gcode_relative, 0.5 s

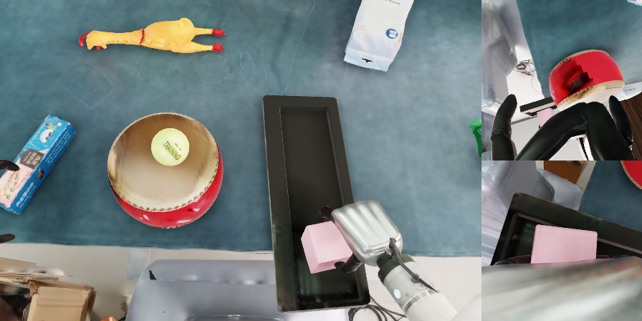R 222 -170 93, -4 51 -86, 94 30 13, 68, tips -20 82 131, -31 140 143, -31 76 88, -43 82 70, -59 83 58. L 276 377 157, 21 -69 -69, 95 -1 30, 104, tips 31 65 137, 45 159 140, 41 79 87, 54 83 72, 65 79 56. Camera -2 -6 863, 45 -1 -89, -1 -100 0

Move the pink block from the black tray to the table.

T1 G91 G1 X13.2 Y-8.7 Z6.8 A0.0 B0.0 C-1.3 S53.4
